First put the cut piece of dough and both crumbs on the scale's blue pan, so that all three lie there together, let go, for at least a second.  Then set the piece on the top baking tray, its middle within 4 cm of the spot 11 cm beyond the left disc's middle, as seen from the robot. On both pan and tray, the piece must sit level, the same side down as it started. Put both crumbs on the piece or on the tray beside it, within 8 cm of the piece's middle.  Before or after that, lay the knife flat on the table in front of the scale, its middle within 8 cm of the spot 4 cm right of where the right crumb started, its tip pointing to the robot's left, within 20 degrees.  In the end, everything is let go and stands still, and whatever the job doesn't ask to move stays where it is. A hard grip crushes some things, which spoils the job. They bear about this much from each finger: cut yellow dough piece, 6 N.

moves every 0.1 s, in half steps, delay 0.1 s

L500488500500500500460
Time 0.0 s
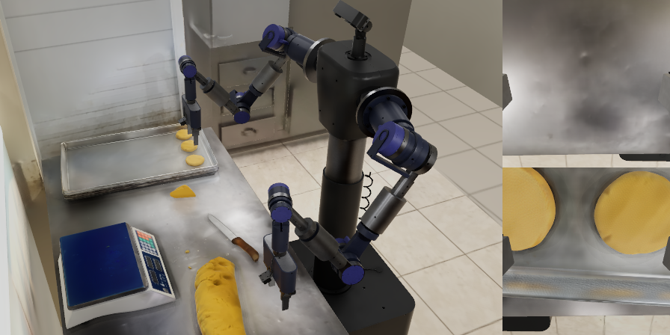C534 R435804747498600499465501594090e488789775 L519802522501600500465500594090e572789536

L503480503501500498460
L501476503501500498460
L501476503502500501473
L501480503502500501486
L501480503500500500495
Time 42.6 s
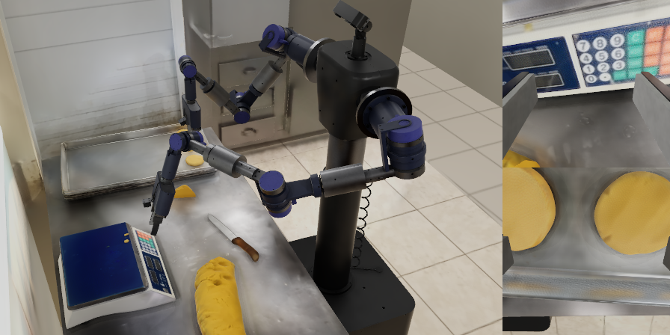C534 R435804747498600498465501594090e488789775 L421796588474594478482518597058e515730558

L677520469493562444500e519508411
L687512460493564444500e524508411
L687504449493564444500e526506416
L677496441494560447500e528504423
L658488440496554452500e527502431
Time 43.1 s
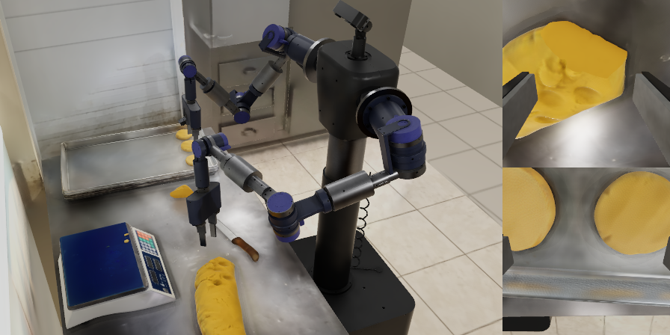C534 R435804747498600498465501594090e488789775 L468799578511596475549517586058e520732536

L631484445498546459500e525502443
L597484455498534470500e519502458
L557490472500518483500e513500475
L521496489500506494500e506500489
L505500498
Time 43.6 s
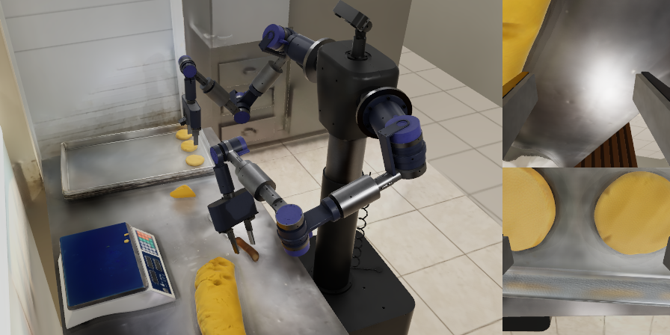C534 R435804747498600498465501594090e488789775 L494797567528590467575501566058e525732525

hold
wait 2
R500504477501500504500e505504487
R499512415498502512500e515510454
R504516342494504521500e528514418
R515506288489502530500e538514395
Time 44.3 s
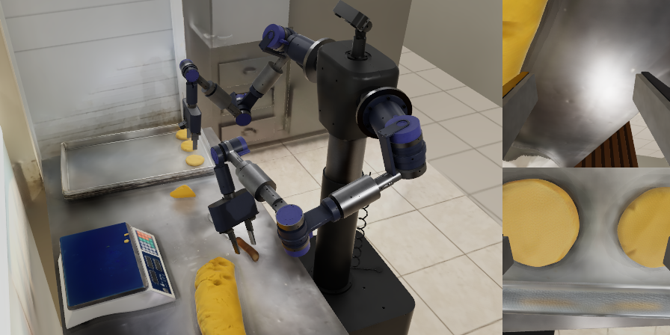C534 R435806736491600498468499595090e491790770 L495797567528590467575501566058e525732525

R530486272484500532500e542508390
R540470297481498529500e539502406
R531472367485496518500e526500439
R515488446494498506500e511498476
R504498489
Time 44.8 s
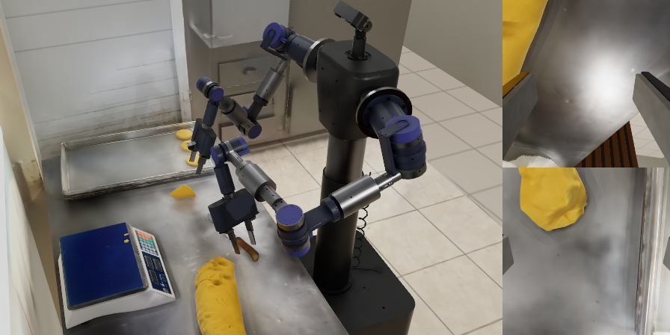C534 R442802690470594485467504594090e499792748 L495797567528590467575501566058e525732525

hold
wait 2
R499506497503502503500e502502501
R495520490507510511500e509504499
R490534479514516520500e518508498
R489540471517518530500e522510497
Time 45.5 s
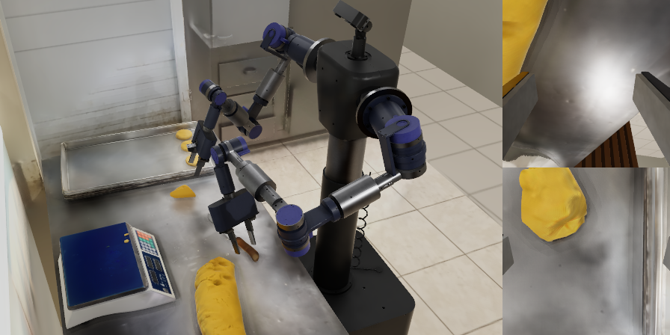C534 R440804688463592491473499596090e500792748 L495797567528590467575501566058e525732525

R490536462515518540500e525510501
R494526457511514546500e525512501
R499514457507506545500e523510502
R502504460503500537500e518508502
R503500474502500524500e511504500
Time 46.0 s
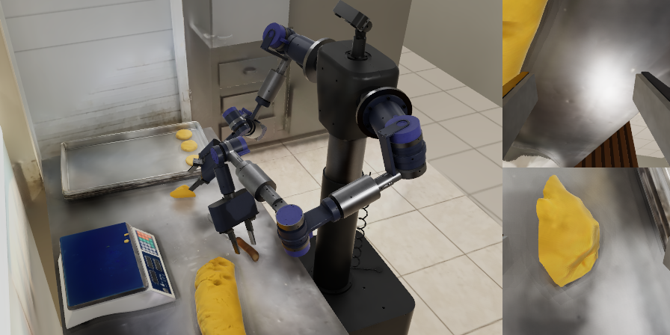C534 R438810679431573505490483598090e506795748 L495797567528590467575501566058e525732525

R502500488501500509500e503502497
hold
hold
hold
hold
R494506500500500500487
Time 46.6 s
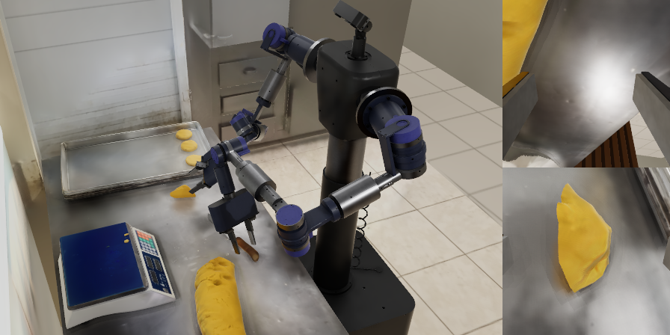C534 R439811676427568506491481598090e507795748 L495797567528590467575501566058e525732525

R488514498500500500487
R486516497500500500494
R487516495
R491510497
R492508499500502500483
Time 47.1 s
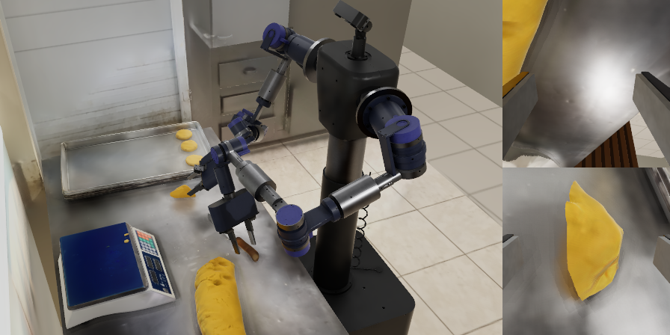C534 R437814675427568505490482598078e507795748 L495797567528590467575501566058e525732525

R491510501500502500483
R490510503500500500493
R491508501
R491508501
R493508502
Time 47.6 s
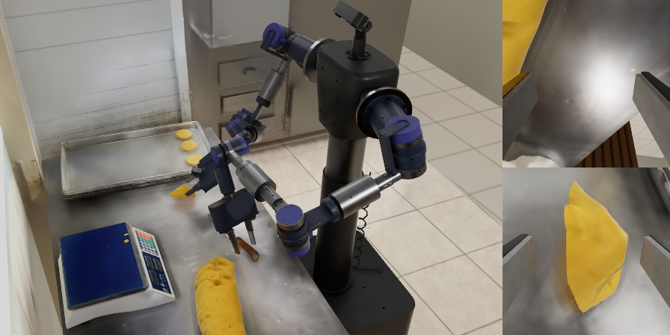C534 R434816675427568506491482598062e506795749 L495797567528590467575501566058e525732525

R493508502
R493506502
R493504502
R496506501
R497504501
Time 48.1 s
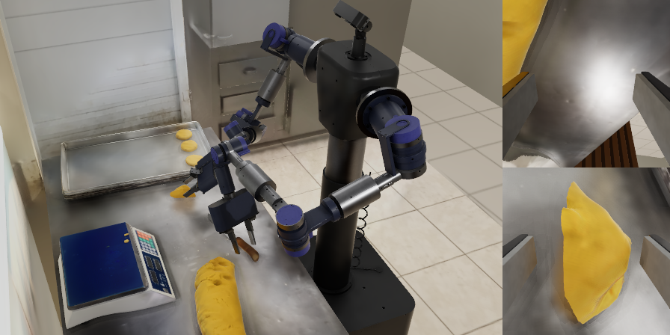C534 R433818675426568506491482598062e506795749 L495797567528590467575501566058e525732525

R497502501
R496504501
R496504501
R496504501
R497504501
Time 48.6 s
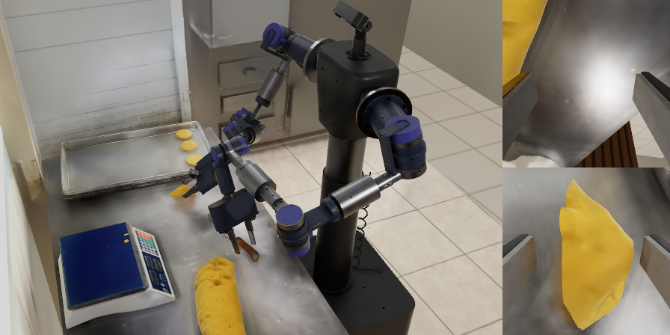C534 R432819675426568506491482598062e506795750 L495797567528590467575501566058e525732525

R497502501
R496504501
R496504501
R496504501
R496502501
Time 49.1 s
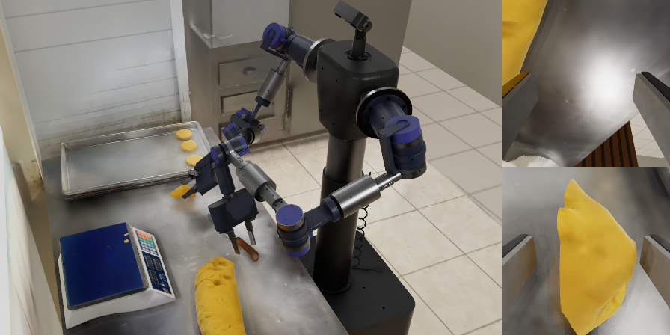C534 R431820675426568506491482598062e506795750 L495797567528590467575501566058e525732525

R497502501
R498502499
hold
hold
hold
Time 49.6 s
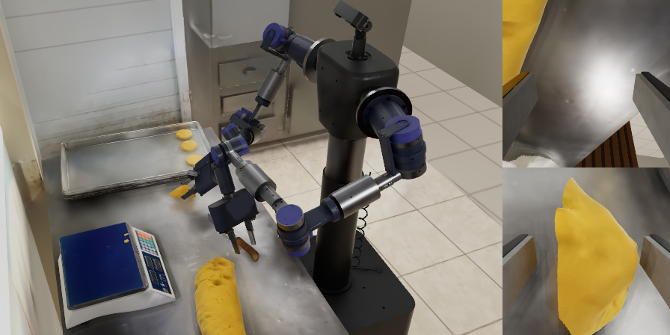C534 R430820675427568506491482598062e505795750 L495797567528590467575501566058e525732525

hold
R500500500500500500480
R500500500500500500480
R500500500500500500493
hold
hold
